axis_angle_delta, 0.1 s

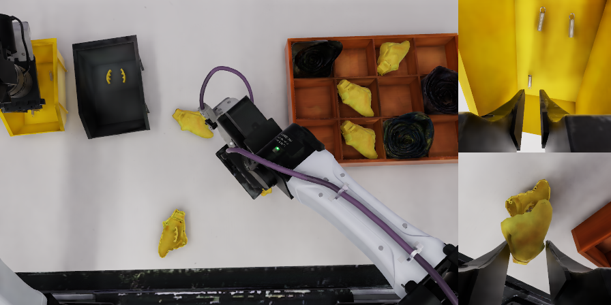R 269 -63 72, 15 18 -97, 66 -75 -3, 43. L 415 388 38, 25 22 -94, 16 -97 -18, 17. Camera 155 -8 863, 19 0 -98, 0 -100 0

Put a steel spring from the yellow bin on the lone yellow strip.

right position: 0.8 1.0 0.2; rotation: -0.17 -0.80 -0.58 2.6; gripper: 0.0
left position: 0.7 0.5 -0.1; rotation: 0.71 -0.20 -0.68 0.7; gripper: 1.8
